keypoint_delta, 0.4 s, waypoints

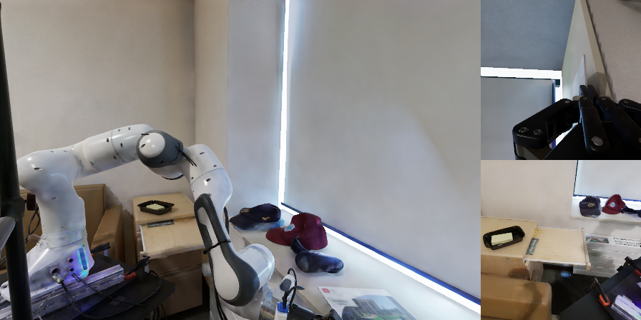R 259 452 418, 86 9 -50, -11 99 -1, 2. Camera 531, 0 13 99, 100 -1 0

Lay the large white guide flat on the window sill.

R509535497503463505503512504
